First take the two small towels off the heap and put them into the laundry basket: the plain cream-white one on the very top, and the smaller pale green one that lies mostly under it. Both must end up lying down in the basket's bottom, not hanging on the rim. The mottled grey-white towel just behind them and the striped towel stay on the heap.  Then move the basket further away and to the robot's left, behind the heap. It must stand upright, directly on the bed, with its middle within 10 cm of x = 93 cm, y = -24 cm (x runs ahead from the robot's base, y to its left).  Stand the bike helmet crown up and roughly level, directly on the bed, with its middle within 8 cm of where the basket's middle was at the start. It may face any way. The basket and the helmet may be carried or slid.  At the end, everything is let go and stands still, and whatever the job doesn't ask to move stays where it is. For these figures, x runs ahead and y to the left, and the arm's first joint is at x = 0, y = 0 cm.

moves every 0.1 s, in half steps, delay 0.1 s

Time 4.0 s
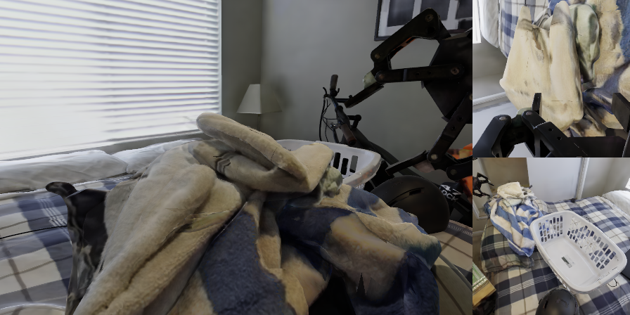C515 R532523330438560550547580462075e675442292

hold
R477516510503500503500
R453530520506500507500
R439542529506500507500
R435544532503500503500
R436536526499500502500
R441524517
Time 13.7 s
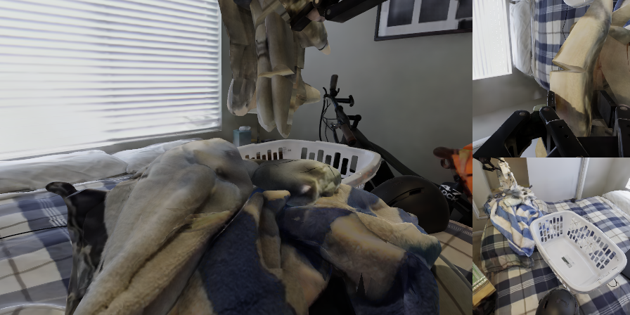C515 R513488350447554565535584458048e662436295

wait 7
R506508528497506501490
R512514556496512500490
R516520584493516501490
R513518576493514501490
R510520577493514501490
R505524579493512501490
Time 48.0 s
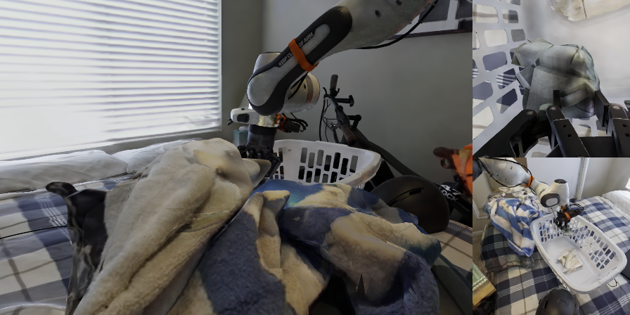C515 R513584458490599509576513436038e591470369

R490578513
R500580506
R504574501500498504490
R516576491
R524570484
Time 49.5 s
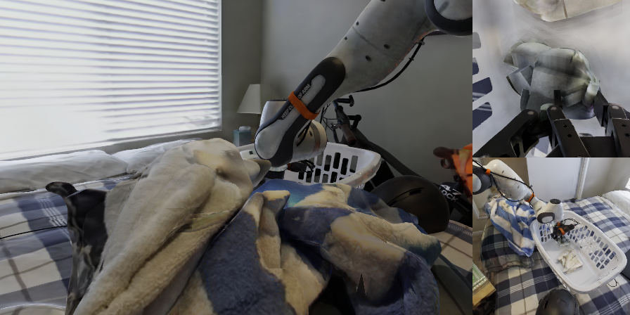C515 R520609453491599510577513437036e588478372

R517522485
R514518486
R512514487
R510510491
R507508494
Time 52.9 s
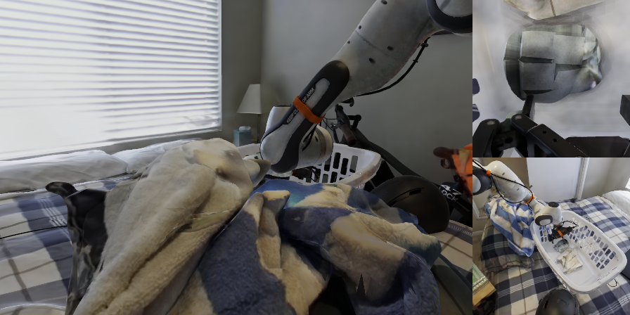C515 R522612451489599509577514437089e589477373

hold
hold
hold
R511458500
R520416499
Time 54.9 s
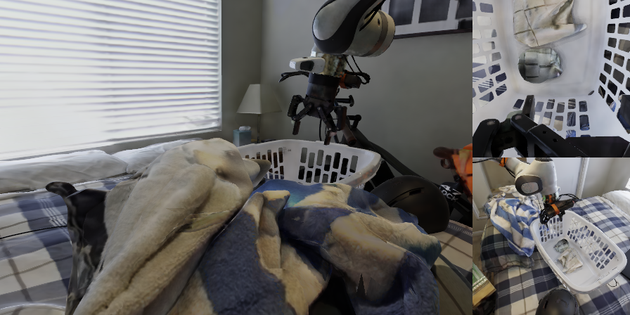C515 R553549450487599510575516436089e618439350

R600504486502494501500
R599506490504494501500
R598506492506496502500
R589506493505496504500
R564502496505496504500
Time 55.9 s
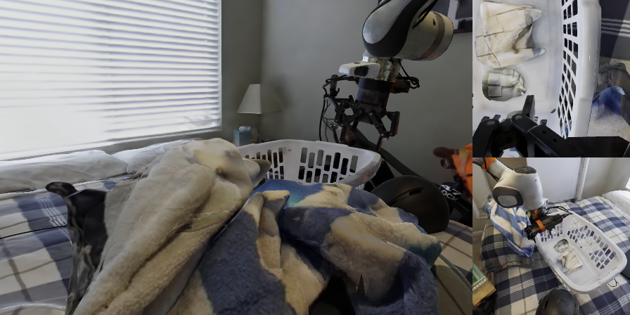C515 R581553446489599509576514436089e629433343

R523496507505498504500
R520496508505498504500
R518496509505498504500
R518496509505498504500
R517496511507496505500
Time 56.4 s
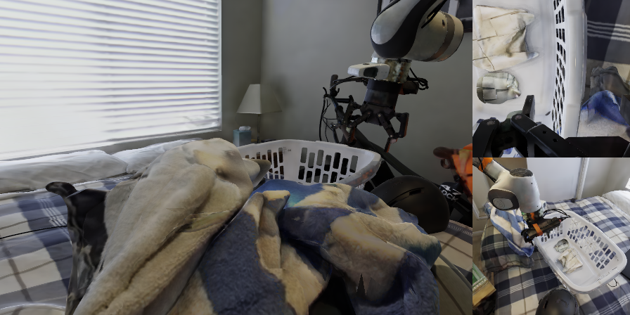C515 R586553445488599508576514436089e631433342

R511494511507496505500
R506494511505498504500
R503492510506498502500
R500492511506498502500
R500492511506498502500
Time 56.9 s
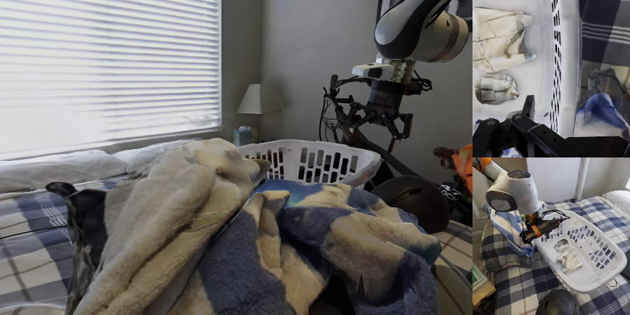C515 R587553445488599509576515437089e632433341

R499492513506498502500
R500494511
R500496506
hold
hold
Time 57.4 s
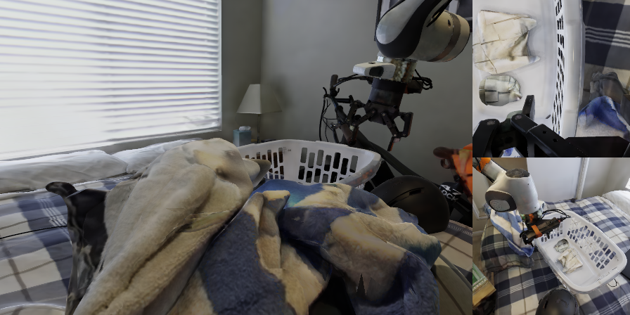C515 R587552447487599511576517437089e632432341

hold
hold
hold
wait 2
R504528510
R509556521
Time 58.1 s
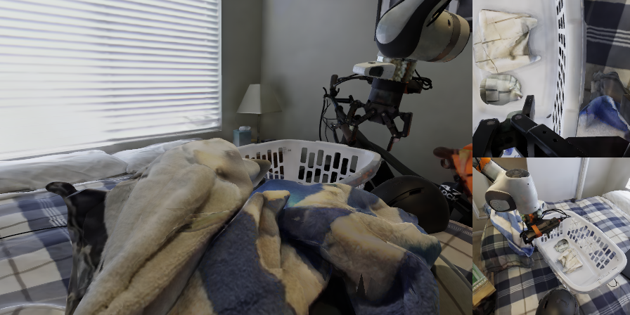C515 R587552447486598511576517438089e631433342

R513578531
R510570530
R504572527
R496564526
R492558525
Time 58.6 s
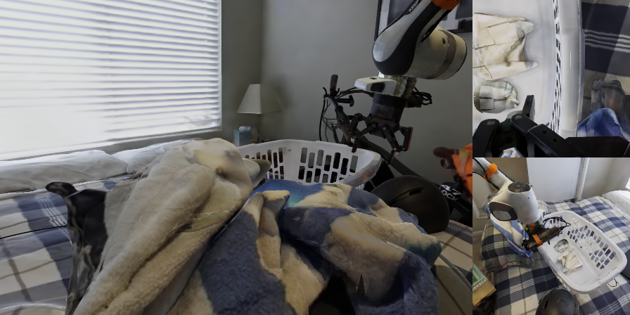C515 R589563449486598511576518437089e628435347

R491542522
R491538522
R491534522
R491532522
R491532522
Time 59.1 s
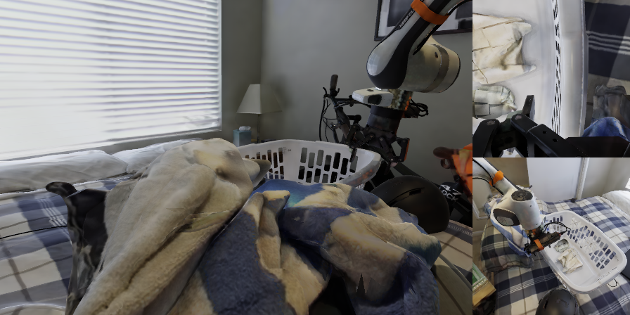C515 R589569449486598511576518437089e626437351

R489532522
R490530520
R490530520
R493526519
R493520519
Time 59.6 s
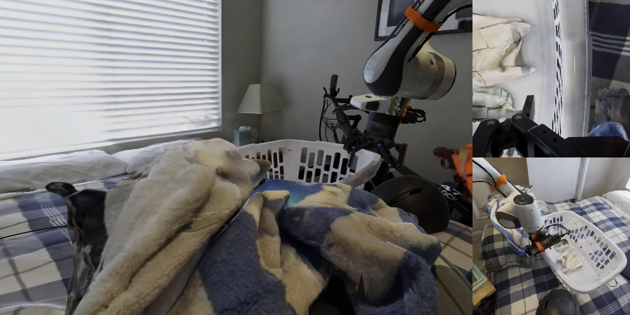C515 R588573450486598511576518437089e624438353

R493516519
R493512519
R493512517
R493512517
R495510513
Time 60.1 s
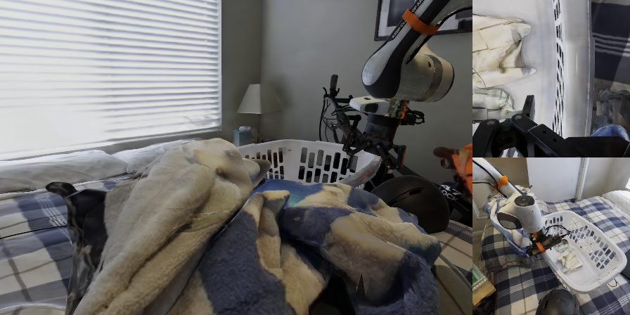C515 R588574451486598511576518437089e623439354

R496508509
R498506506
hold
hold
R499496497
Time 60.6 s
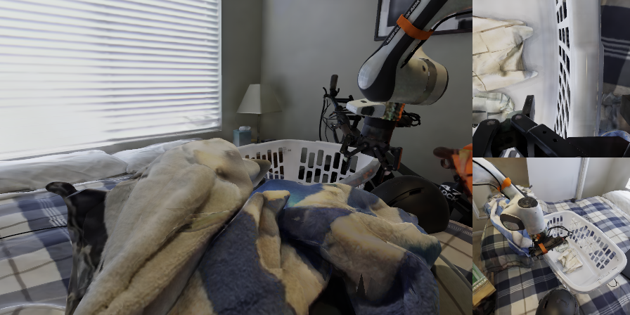C515 R587575453487599511576517438089e622440356

R500496496
R500496496
R501496496
R501496496
R501496496
R501496496
R501496496
R501496496
R501496496
R501496496
R501498496
R502498494
R502500494
R500500494
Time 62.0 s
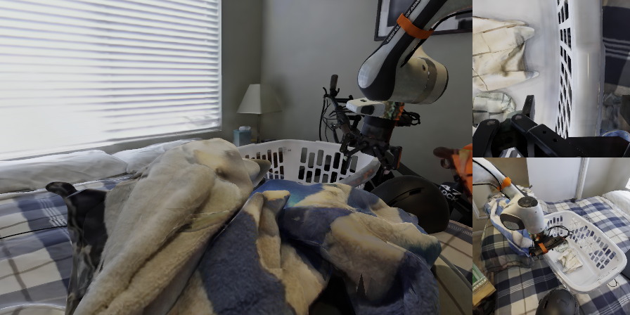C515 R587575453487598511576517438089e622440356

R502500494
R501500496
hold
hold
hold
R500500500500498500460
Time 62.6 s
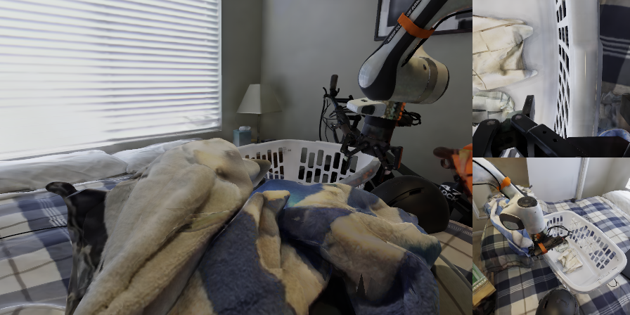C515 R587575452487599511576517438089e622440356

R500500500500498500460
R500500500500498500460
R500500500500500500460
R500500500500500500460
R500500500500500500460
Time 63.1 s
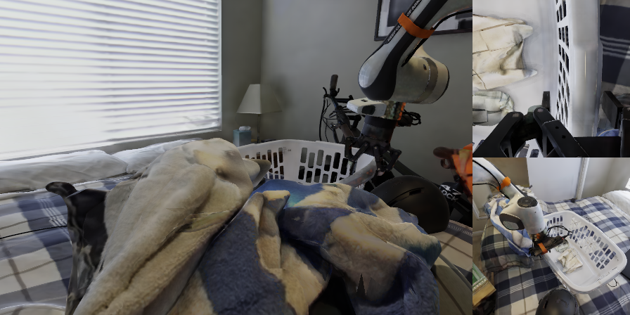C515 R587575452487599511577517438048e622440356

R500500500500500500460
R499500502500500500461
R494498504502500501469
R494498504502500501469
R494498504502500501469
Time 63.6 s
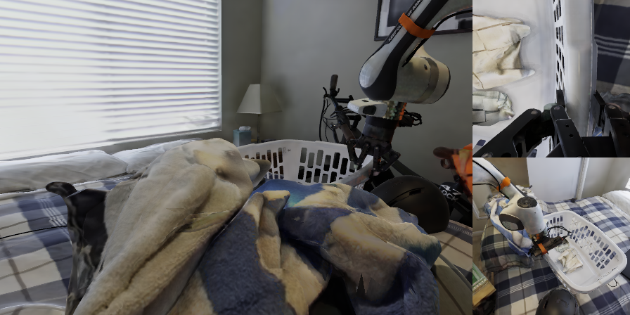C515 R588575452487599510577517438031e622440356

R494498504
R494498504
R496498505
R496498505
R496498505
R496498505
R496500505
R496500505
R496498505
R496498505
R496500505
R496500505
R499500504
R500500504
R503500503
R503500503
R485494505
R465488507
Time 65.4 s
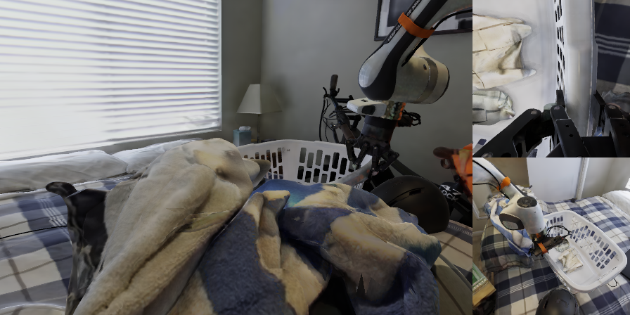C515 R587575452486598511577517438031e622440356

R438482510500502500490
R416480510498504499490
R404484509497506497490
R401490510497506497490
R421492509495506496490
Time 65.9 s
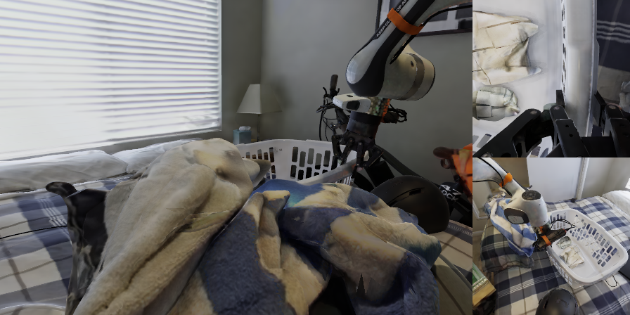C515 R573571453484598513576520438032e619441356

R425496511496506494490
R426496511496506494490
R438496510496506494490
R429498504496506494490
R424500502496506494490
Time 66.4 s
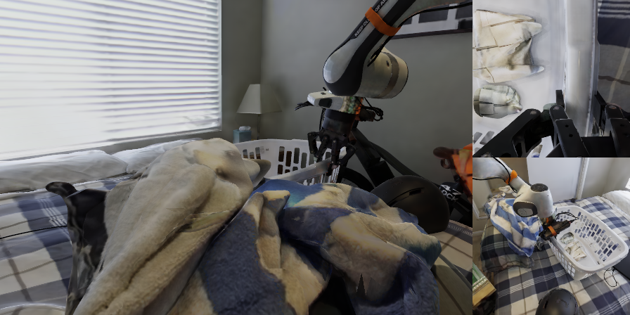C515 R558570454484598513574521436032e613444357

R433500501497506492490
R428502497497508492490
R422502495497510492490
R435504495497508492490
R432504492497508492490
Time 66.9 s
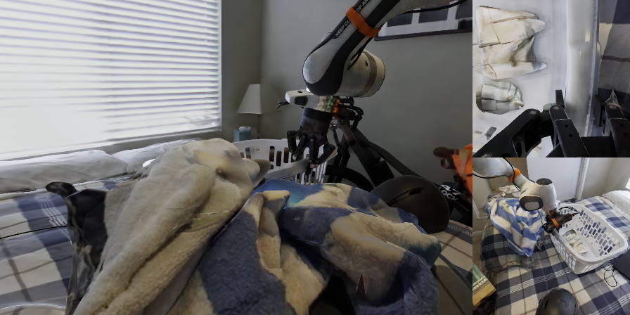C515 R542569453484598513571521433033e607447358

R427504488497508492490
R440504489497508490490
R433504484497508490490
R428504480497508490490
R440504482497506490490
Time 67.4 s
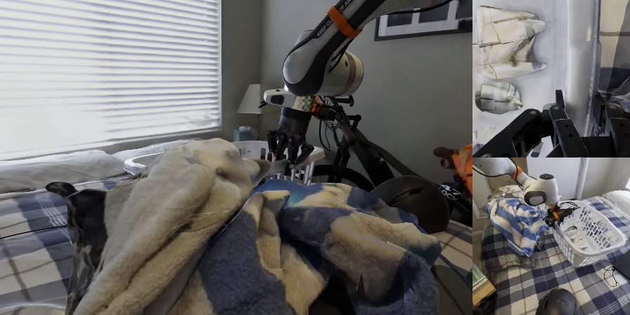C515 R528569449484598513568521430033e602450357

R435506480498506488490
R432506477498506488490
R443506481500506489490
R438506477500504489490
R435506474500504489490
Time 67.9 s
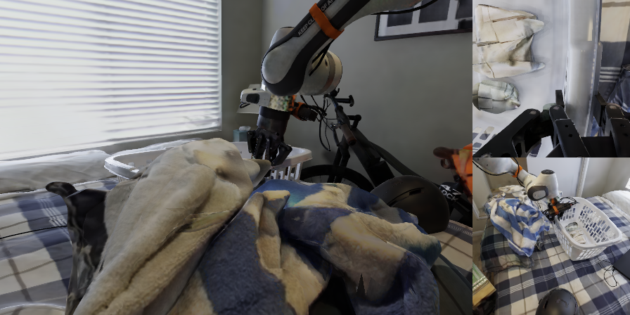C515 R514568443484598512566520427033e596453356

R446506478500504489490
R442506472501506487490
R437506468503506488490
R448506473503506488490
R446506468503504488490
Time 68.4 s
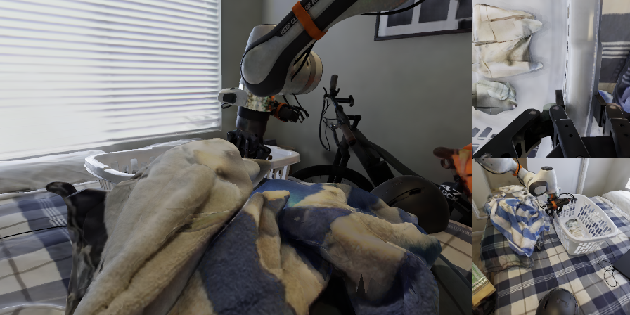C515 R501568436484598512563520425033e591456354

R445504465503506488490
R455504471503506488490
R452504464503506488490
R450504458503506486490
R460504467503504486490
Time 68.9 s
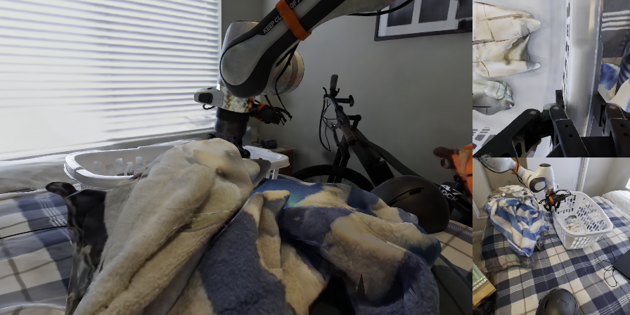C515 R489568427484598511560519422033e586459351

R457506461505504487490
R460508465505504487490
R463510468505504487490
R477510482505504487490
R484512487507502488490
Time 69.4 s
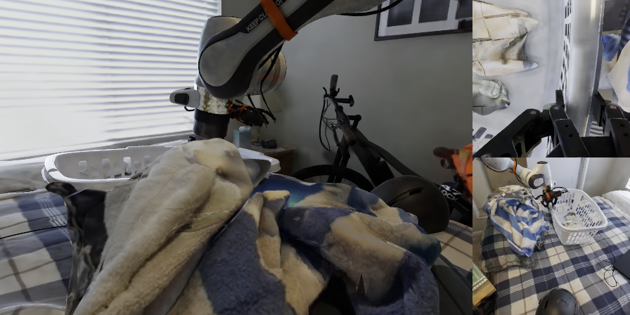C515 R479568418484598511558518421033e582462349

R488512493507502488490
R491512494507502488490
R491512494505504487490
R494512498505502487490
R496512499505502487490
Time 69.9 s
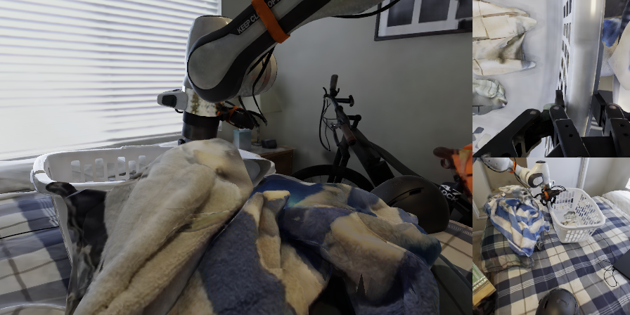C515 R474568414485598511557518420032e580464347

R498514499507502488490
R498514499507502488490
R498514499507502488490
R503512503507502488490
R508512507507502488490
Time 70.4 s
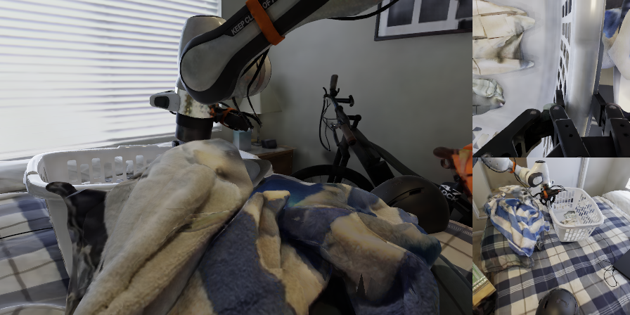C515 R472569411485598511556518419032e579465346

R513510512507502488490
R514510514507500488490
R514510514507500488490
R514510514507500488490
R514510512506500490490
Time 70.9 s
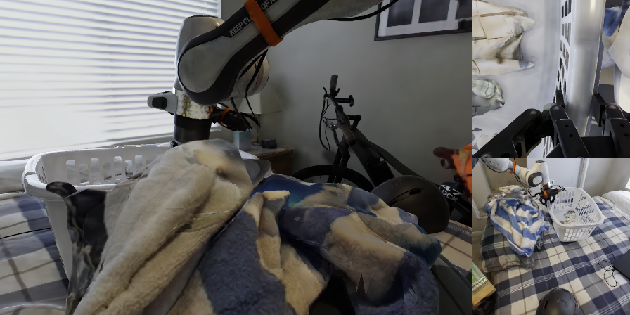C515 R472569412486598512557518419032e578466346

R511508509504500491490
R509506506502500494490
R506504502
R504504501
R504502501
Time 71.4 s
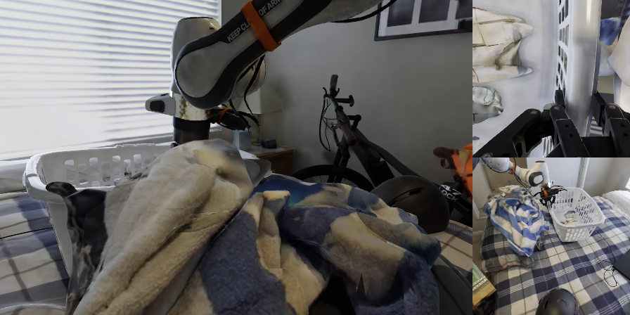C515 R473570413490598514557518420032e577467346

R502502501
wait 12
R502502501498500499540
R502502501498500499540
R502502501498500499540
R501500498500500500540
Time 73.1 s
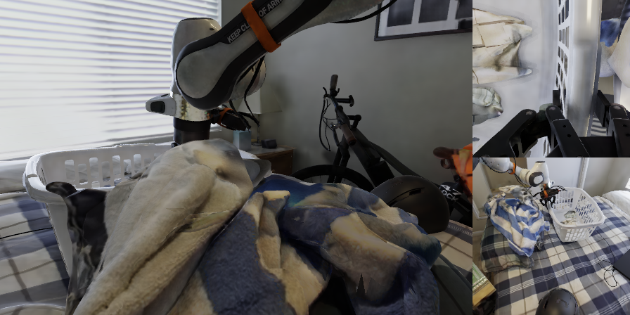C515 R473570413491599514557517420048e577467346

R498498495500500500540
R496496494499500502532
R496496494499500502523
R496496494499500502514
R497496492500500500505
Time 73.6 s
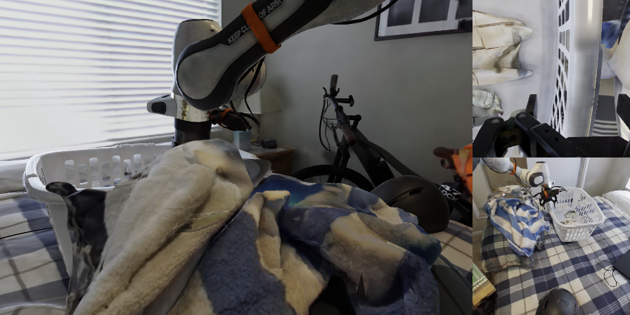C515 R473570414490598514557517420089e577467346

R498498495
R500498496
hold
hold
hold
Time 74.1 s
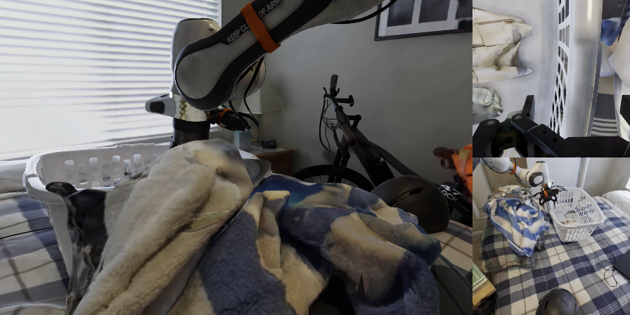C515 R473570413490598514557517420089e577466346

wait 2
R507452492498504499500
R512406486498506499500
R529368488498510499500
R547348491500512500500
R572382508500512500500
R593428520501510498500
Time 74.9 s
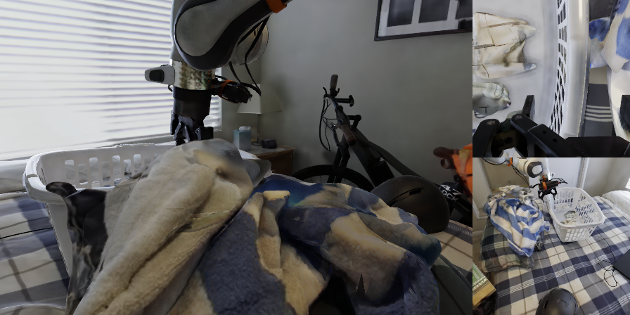C515 R475550413490599514553517417089e582460344

R607468528499510497500
R585494519499506497500
R582504520500504500500
R582506526502504501500
R590504534
